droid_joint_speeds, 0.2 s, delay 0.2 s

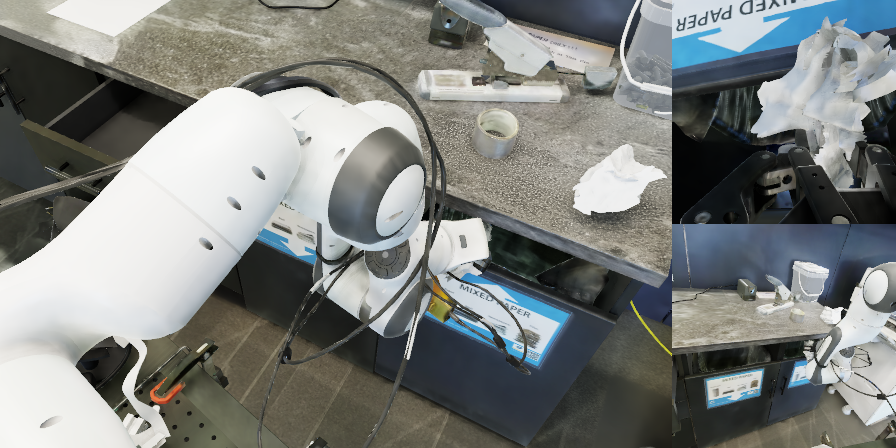R joints 2 69 -4 -105 0 226 5, 710 -12 -110, 78 -2 -63, 4 100 2, 32. Camera 50 -275 726, 47 44 -76, 68 -73 0

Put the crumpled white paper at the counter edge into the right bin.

[0.01, 0.34, -0.01, 0.56, 0.06, -0.07, -0.02, 1.00]
